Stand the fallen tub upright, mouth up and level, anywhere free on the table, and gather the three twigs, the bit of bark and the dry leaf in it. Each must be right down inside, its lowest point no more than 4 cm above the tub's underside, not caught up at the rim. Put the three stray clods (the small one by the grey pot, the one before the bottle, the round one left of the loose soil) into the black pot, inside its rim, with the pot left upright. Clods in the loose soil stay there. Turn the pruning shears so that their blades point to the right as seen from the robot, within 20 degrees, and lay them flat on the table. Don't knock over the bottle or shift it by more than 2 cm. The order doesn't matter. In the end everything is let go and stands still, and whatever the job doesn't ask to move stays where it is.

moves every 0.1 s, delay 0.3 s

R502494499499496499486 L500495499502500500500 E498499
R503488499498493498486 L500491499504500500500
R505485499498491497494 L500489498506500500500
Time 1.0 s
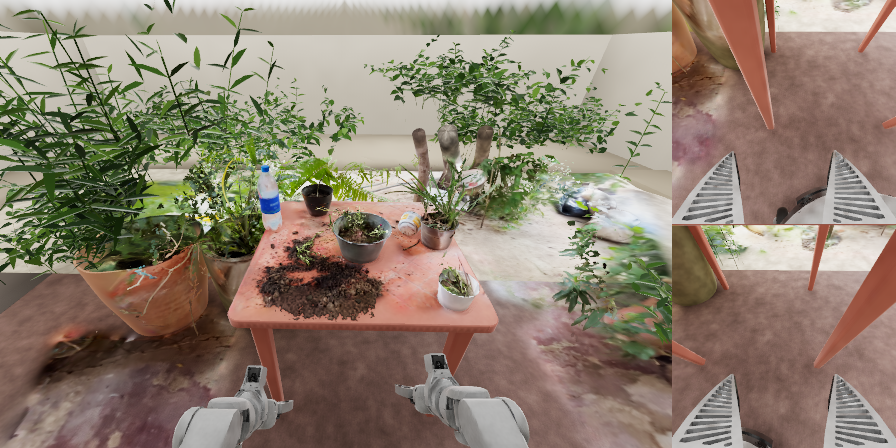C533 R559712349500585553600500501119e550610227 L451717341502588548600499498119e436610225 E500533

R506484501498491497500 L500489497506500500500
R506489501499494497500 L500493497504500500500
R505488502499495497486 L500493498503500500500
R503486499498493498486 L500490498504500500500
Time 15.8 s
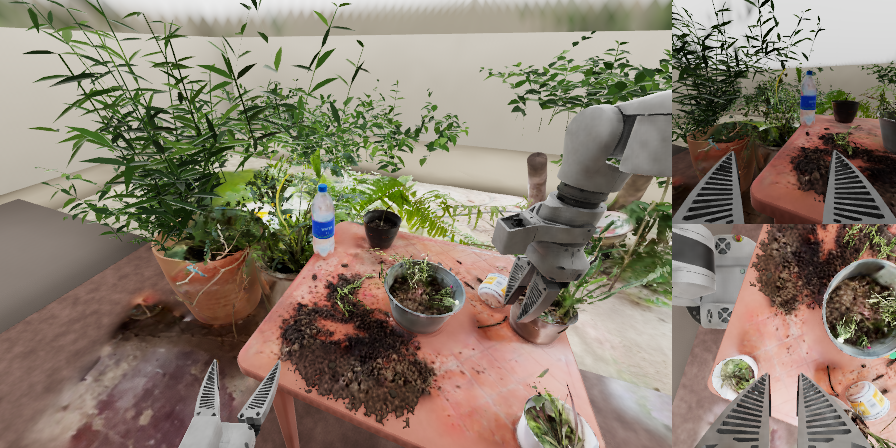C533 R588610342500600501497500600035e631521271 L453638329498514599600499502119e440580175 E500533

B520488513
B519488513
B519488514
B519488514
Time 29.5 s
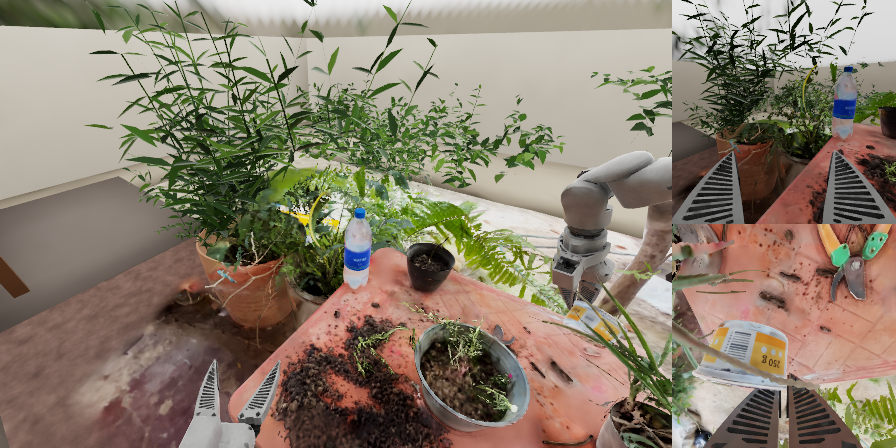C533 R654640367535594497445523581008e621530293 L455639329500514599600499500119e440581176 E500533

R502502499e500501500
R509505499500499497500e501503499
R518509500501499493500e502505497
R524514502503498491500e503508496
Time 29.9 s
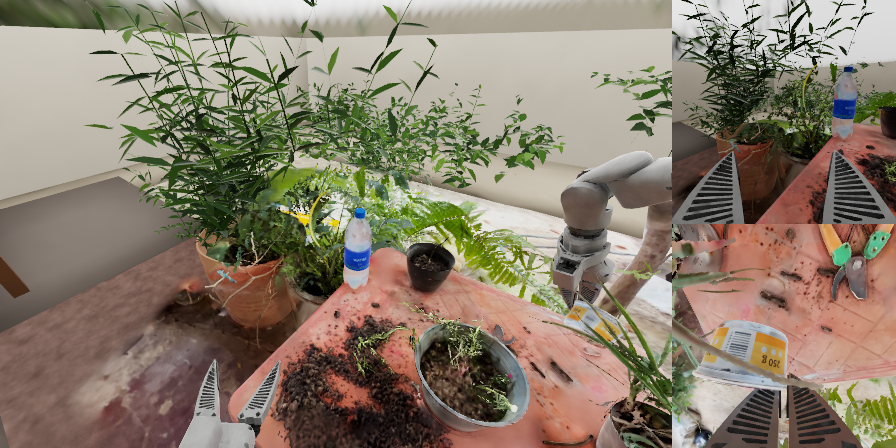C533 R654641367535594497445523580008e620530293 L455639329500514599600499500119e440581176 E500533

R529517505504496490500e504509494
R533518507505494488500e504512493
R534518511506491486500e505513492
R530518516508489486500e506515490
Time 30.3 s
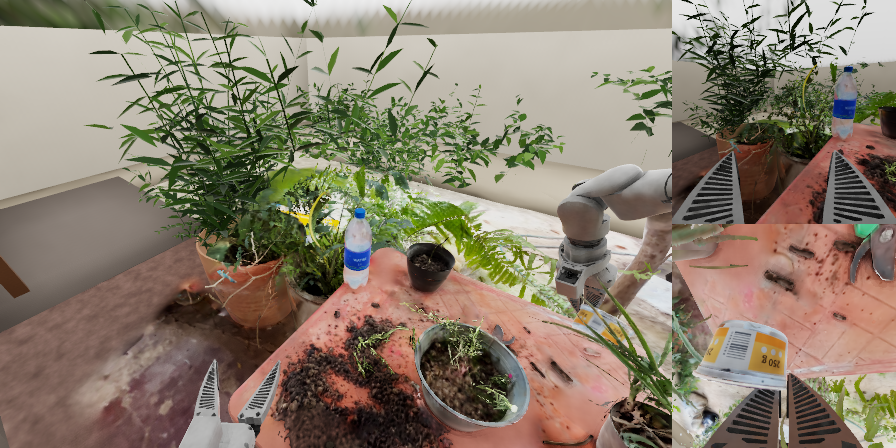C533 R662644368545590501445527579008e621532292 L455639329500514599600499500119e440581176 E500533

R523516523509486487500e506516489
R512514529510483488500e505516489
R497512535512481490500e505515488
R482511537512478493500e506515487
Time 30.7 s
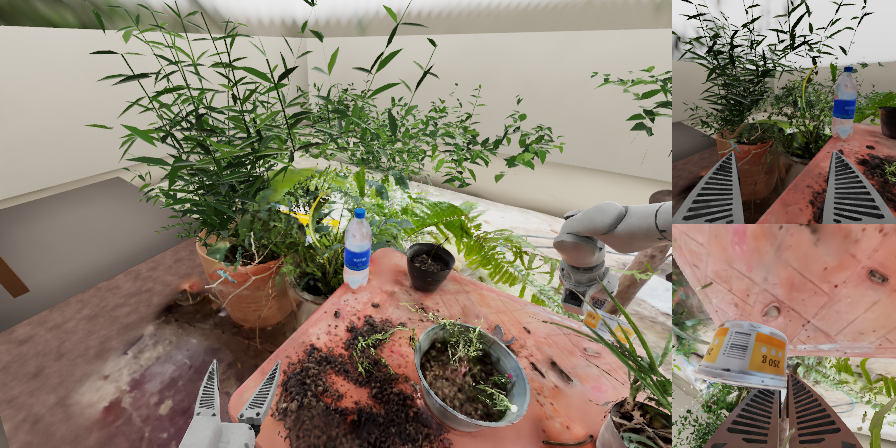C533 R675650376560578518439531573008e623537289 L455639329500514599600499500119e440581176 E500533

R467510536512476495500e506515486
R453508533513476497500e505514486
R440505529513476500500e505513486
R432504521511476502500e505511486
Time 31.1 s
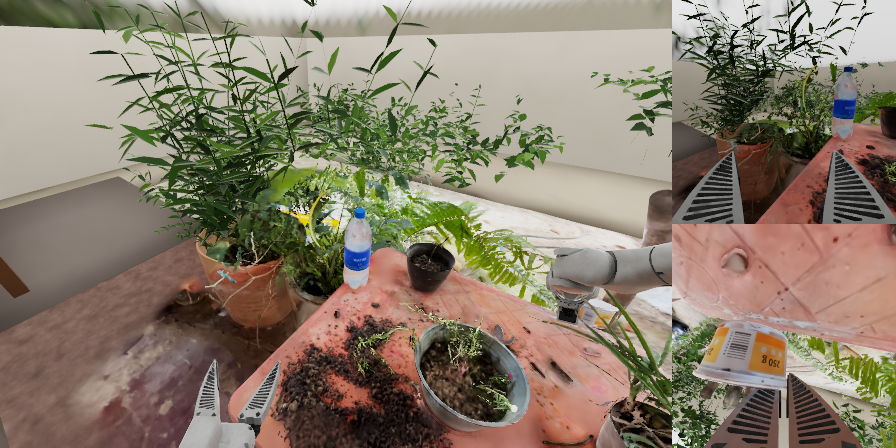C533 R671653392559564549423529557008e625543285 L455639329500514599600499500119e440581176 E500533

R428501515511477503500e504510487
R428497508510479504500e503509489
R435496501508482505500e503507490
R445496497507485505500e503506491
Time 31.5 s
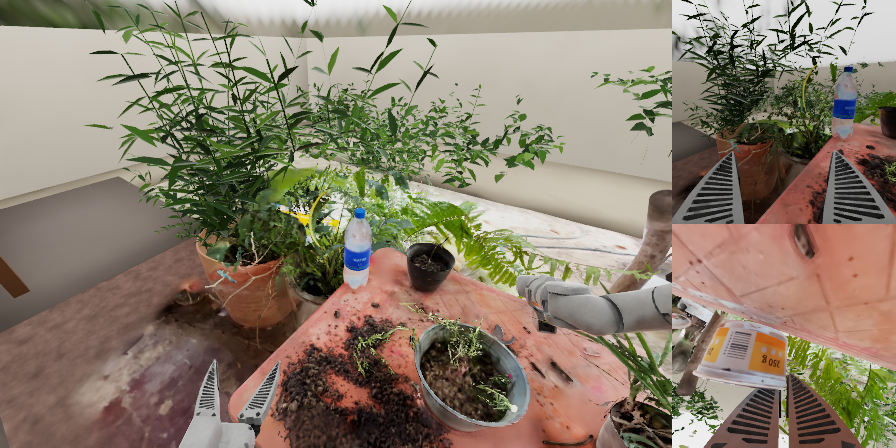C533 R646654405537553577407521530007e627548280 L455639329500514599600499500119e440581176 E500533

R460496495505490503500e502505493
R477499495503494502500e501503496
R492498498e501501498
R499499499
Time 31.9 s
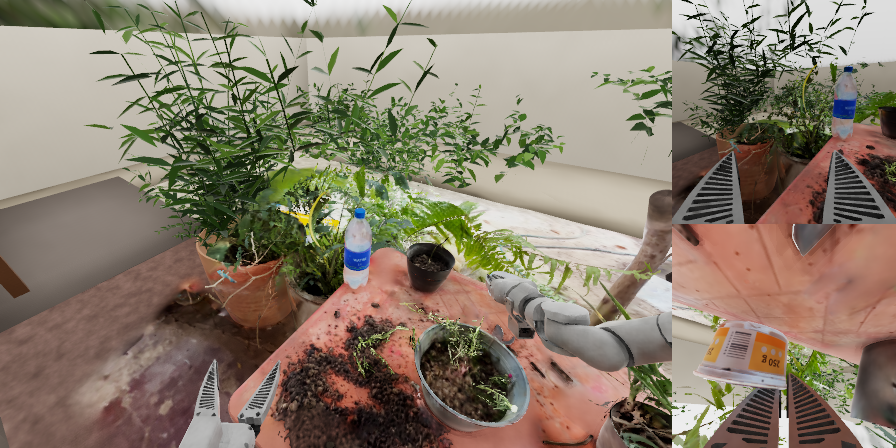C533 R620652406513545589401514508007e628550277 L455639329500514599600499500119e440581176 E500533

hold
hold
hold
hold
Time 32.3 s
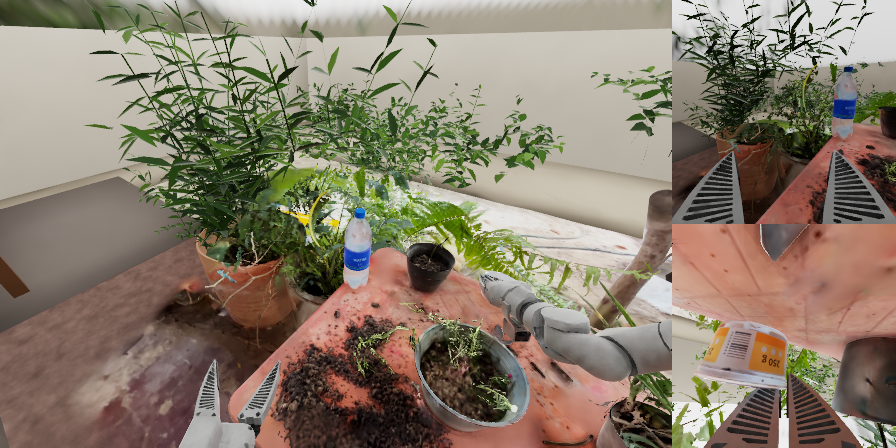C533 R616651406509543590401512504007e628551276 L455639329500514599600499500119e440581176 E500533

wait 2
R501505500
R500511500
R499509500
R499509501
R500511502
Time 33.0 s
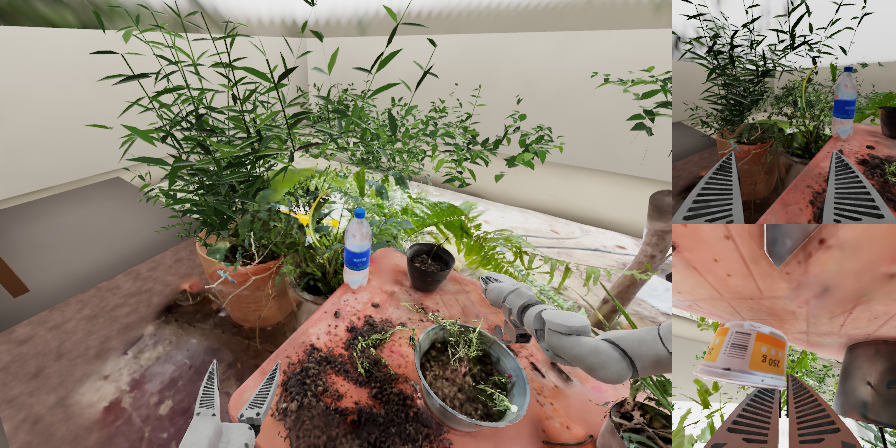C533 R617653405509543590401513504007e627552276 L455639329500514599600499500119e440581176 E500533

R500508501
R499503501
hold
R500499502500501501526
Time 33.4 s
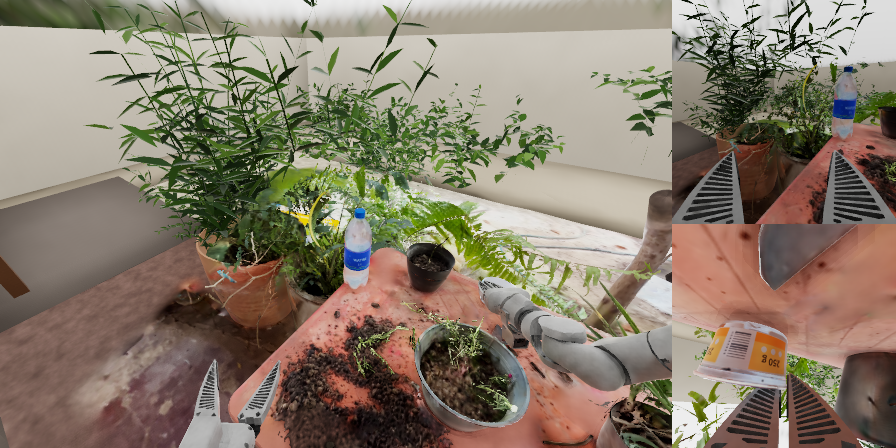C533 R616657405509543590401513504007e626555277 L455639329500514599600499500119e440581176 E500533

R501499501500501501526
R500499502500501501515
hold
hold
